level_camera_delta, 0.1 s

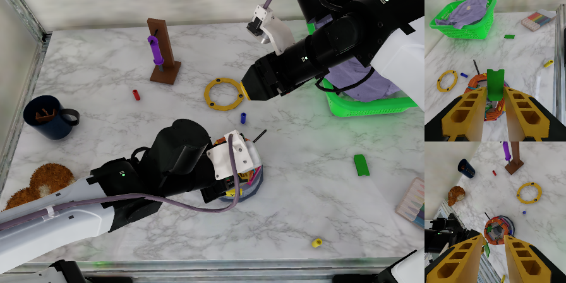R 53 444 331, -61 78 15, 66 39 64, 32. L 30 546 227, 71 60 37, 33 18 -93, 25. Camera 696, -4 89 45, 100 5 0

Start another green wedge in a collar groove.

R499506496497498500501 L490441559514478462475
